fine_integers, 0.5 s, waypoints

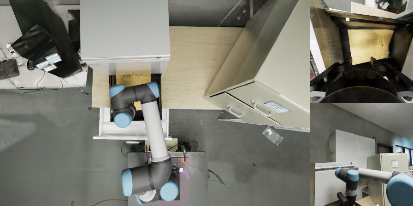R 531 218 329, 28 -6 -96, 96 2 28, 62. Camera 473 91 1502, 6 0 -100, -1 -100 0
53088,21786,32931,20266,20596,2326,6231

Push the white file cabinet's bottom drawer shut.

40892,21329,38354,18836,19274,5458,41
